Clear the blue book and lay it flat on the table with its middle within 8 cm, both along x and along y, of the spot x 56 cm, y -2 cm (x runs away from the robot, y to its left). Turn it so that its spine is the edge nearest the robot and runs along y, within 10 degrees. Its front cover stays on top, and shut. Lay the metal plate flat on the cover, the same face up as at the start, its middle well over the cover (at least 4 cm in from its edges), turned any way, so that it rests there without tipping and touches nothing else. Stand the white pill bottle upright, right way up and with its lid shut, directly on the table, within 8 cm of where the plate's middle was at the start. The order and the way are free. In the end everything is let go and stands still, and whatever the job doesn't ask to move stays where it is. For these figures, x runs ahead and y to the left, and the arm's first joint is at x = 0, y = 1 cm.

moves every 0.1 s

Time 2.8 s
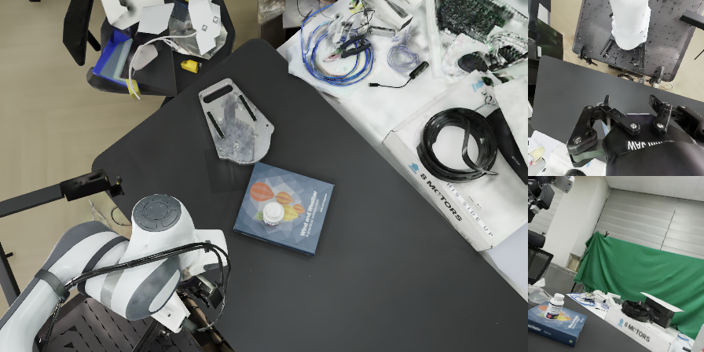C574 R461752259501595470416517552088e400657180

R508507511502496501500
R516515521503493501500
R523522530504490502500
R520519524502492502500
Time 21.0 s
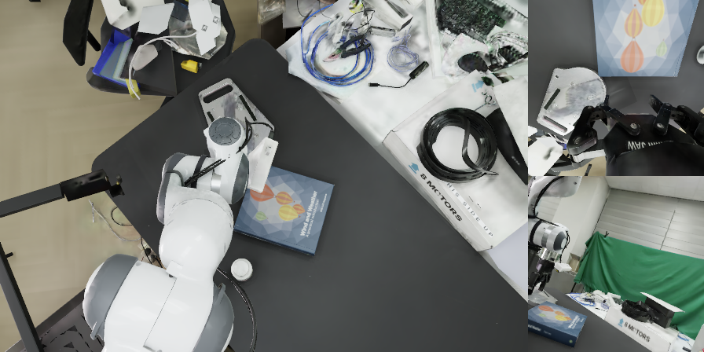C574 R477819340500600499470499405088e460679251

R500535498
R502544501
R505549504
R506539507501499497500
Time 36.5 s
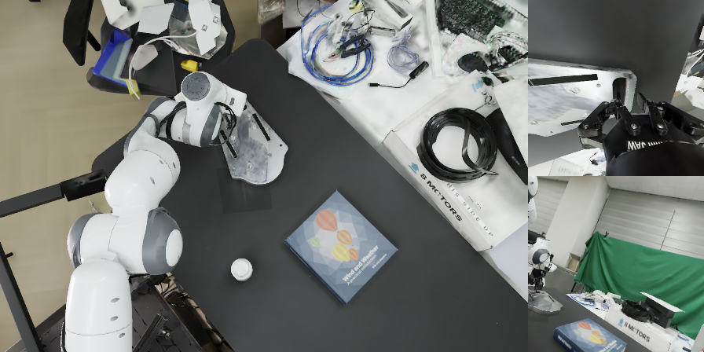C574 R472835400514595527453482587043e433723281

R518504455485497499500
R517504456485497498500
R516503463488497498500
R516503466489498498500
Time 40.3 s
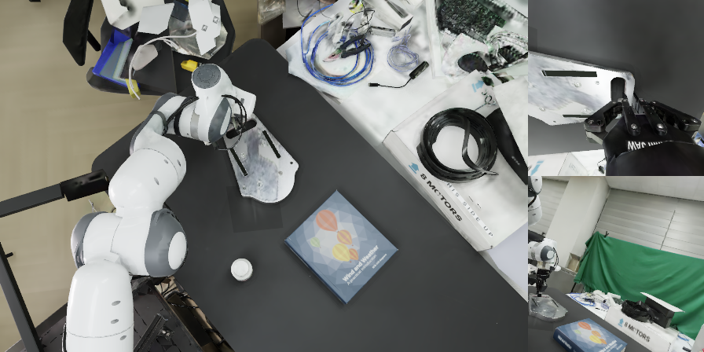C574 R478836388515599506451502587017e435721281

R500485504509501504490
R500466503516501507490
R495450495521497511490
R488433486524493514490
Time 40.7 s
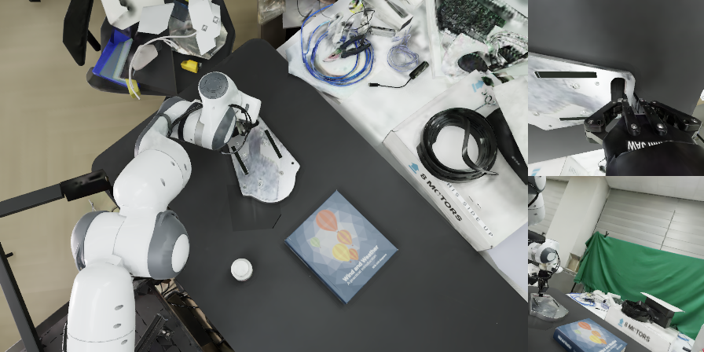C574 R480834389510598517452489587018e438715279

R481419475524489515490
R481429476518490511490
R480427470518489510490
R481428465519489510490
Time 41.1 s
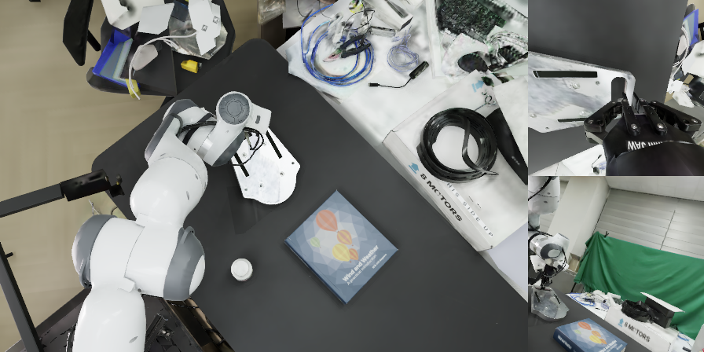C574 R478820384493594534449468580018e448698271

R482426460522488511490
R487437467517490507490
R492437463517490506490
R494438461518490506490
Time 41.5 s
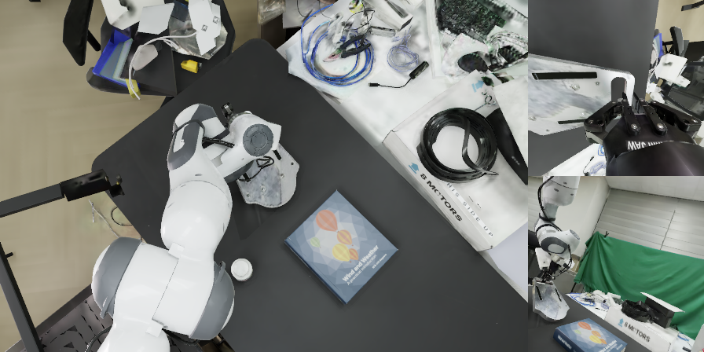C574 R477807376477585548449448568018e461686257

R496436456519489509490
R501435452520489510490
R505438449519488511490
R508442448519487511490
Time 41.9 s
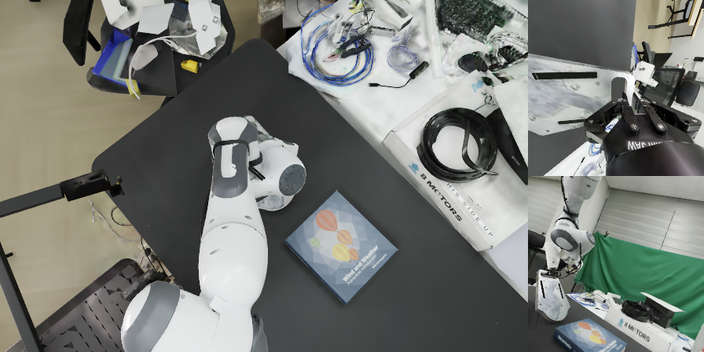C574 R480792365459568560454427551018e474680238

R511448448518487511490
R513453450517488512490
R514460454515489512490
R515466459514489512490
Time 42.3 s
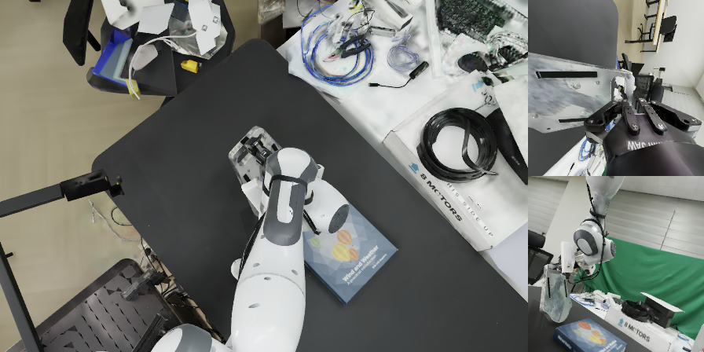C574 R487780350442549565463413533017e482678223

R510474470511492509490
R513478475511492510490
R515481477511491511490
R513484482509491510490
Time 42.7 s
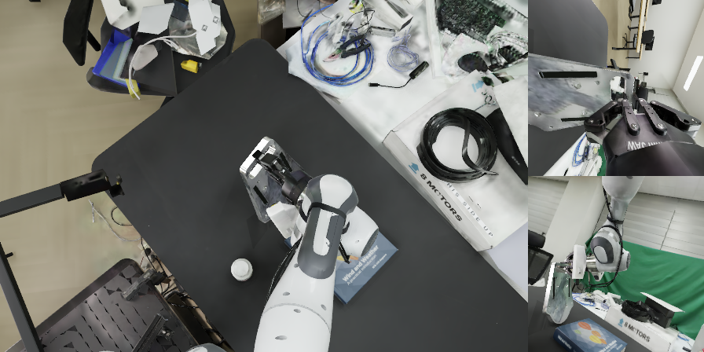C574 R494774341432535565472406521017e487681215

R517473483510491512490
R521462483510491513490
R516443488508493511490
R511425496507496509490
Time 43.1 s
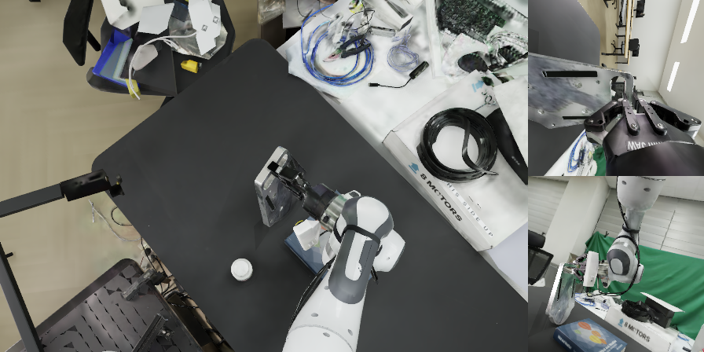C574 R503770332426523563481403512017e492687211

R500429504505497507490
R496414506504498506490
R489423509504498505490
R491411504504499505490
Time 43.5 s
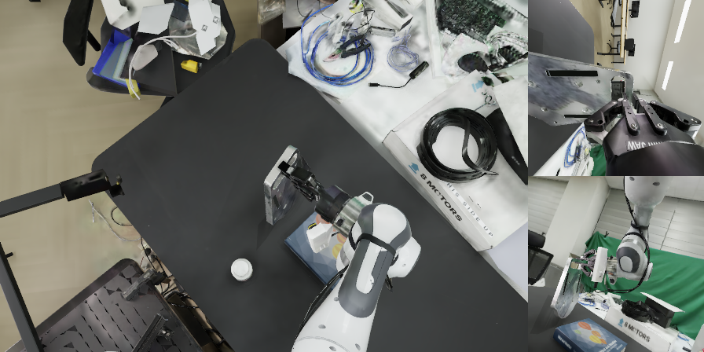C574 R508761331425519564484402510017e492686208

R489422505503500505490
R496426496503504505490
R502431488504508505490
R505435482504510505490
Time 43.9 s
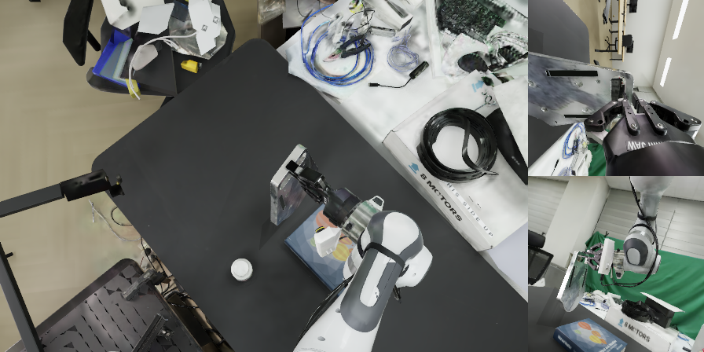C574 R513751327428518568485402510017e489682205

R507443475503512504490
R508450472503514503490
R507456473503515502490
R507460474504515501490
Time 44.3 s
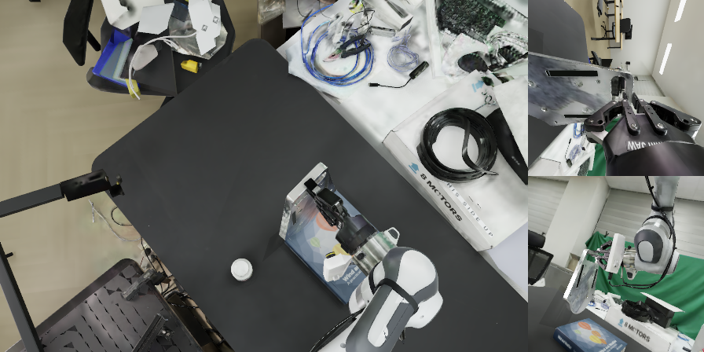C574 R522747315439516577489401512017e483675197

R508463475503516501490
R510465477503516500490
R512466477503517500490
R515467478502517499490
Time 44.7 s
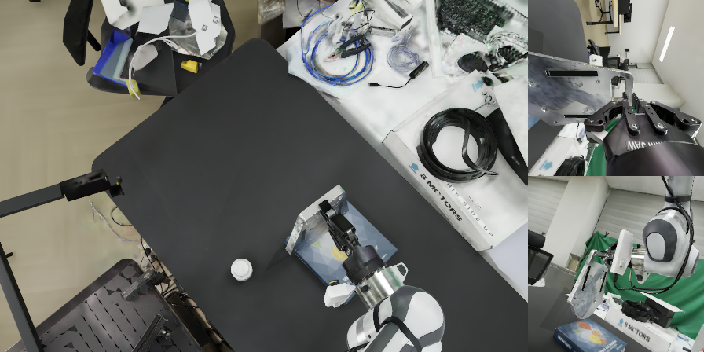C574 R530745303451514586492401512017e477670193

R516468478502517499490
R518469478502517499490
R519469478502517499490
R520470478502518498490
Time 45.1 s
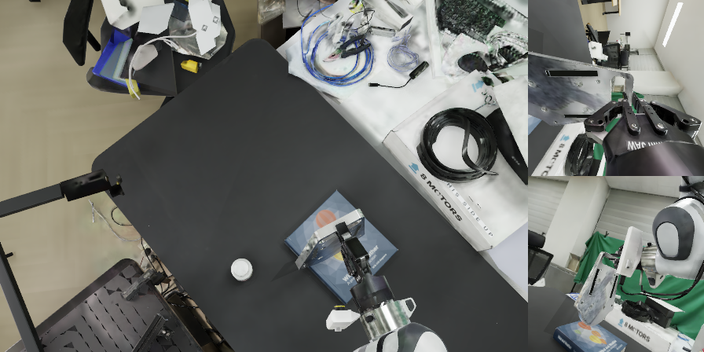C574 R538744292466514593495401513017e471666190

R521470478502518498490
R522470478502518498490
R522470477502517498490
R522472478502517498490
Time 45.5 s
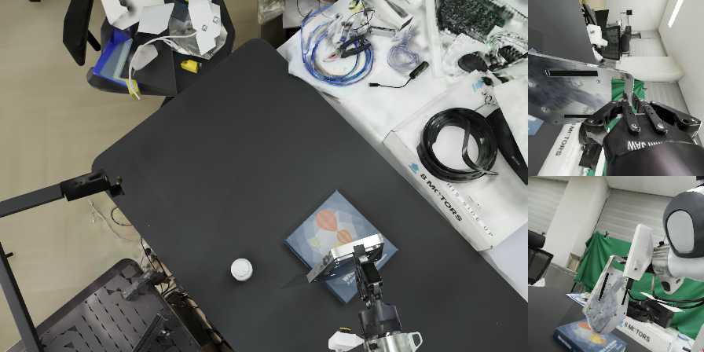C574 R547744280482515597497401514017e467663189

R520474481502516498490
R517475485502514498490
R513475491502512498490
R507473499502508498490
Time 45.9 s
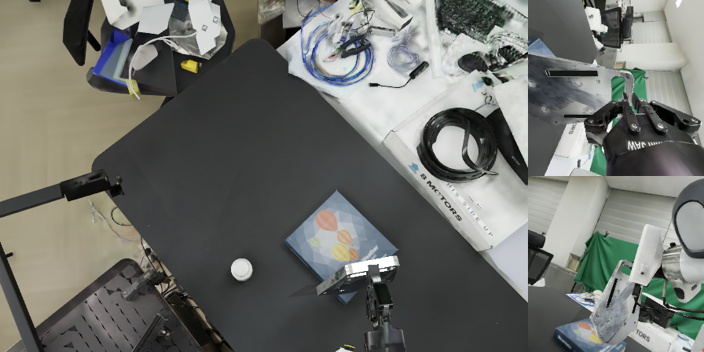C574 R554746272494516599499401515017e464662188

R503477506502506498490
R500479510503504498490
R499481512503503498490
R499482512503503498490
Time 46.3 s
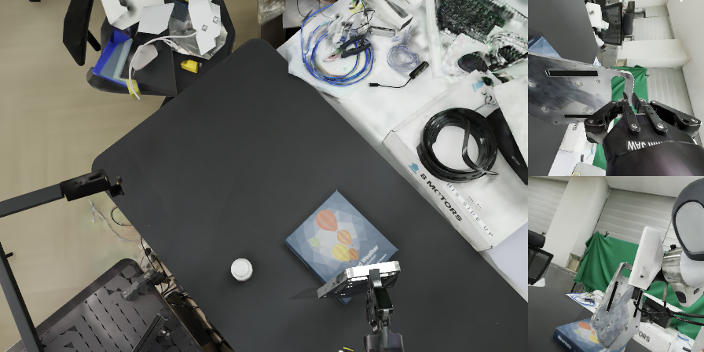C574 R554748270496516599499401516017e464662188

R501482512503503498490
R502482512504503498490
R503481512504503498490
R504480513504503498490
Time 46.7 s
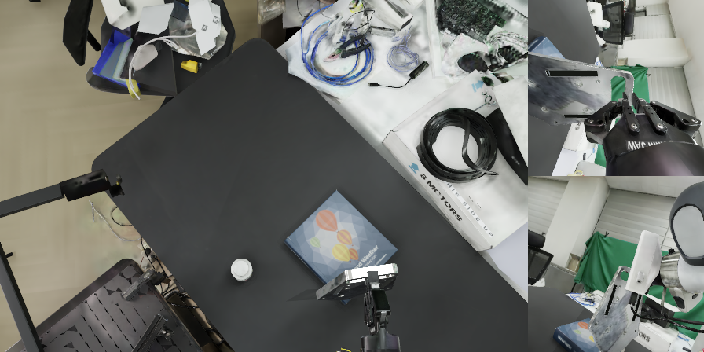C574 R554751269497517599499401517017e465663187

R503478514504502498490
R503475515504502498490
R502473516504502498490
R502471516504501497490
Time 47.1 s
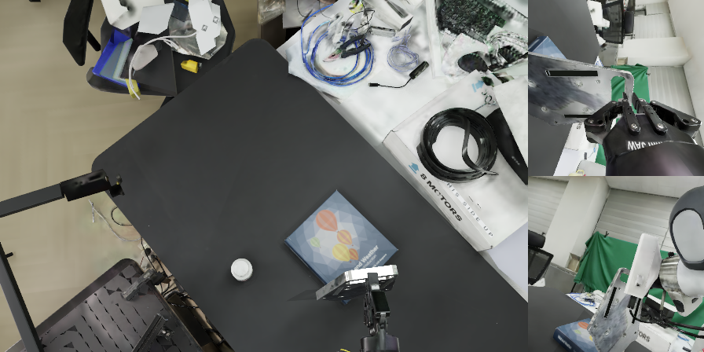C574 R554753269498516599500401516017e466663187

R502471516503501497490
R502471516503501498490
R502472514503501498490
R500476510
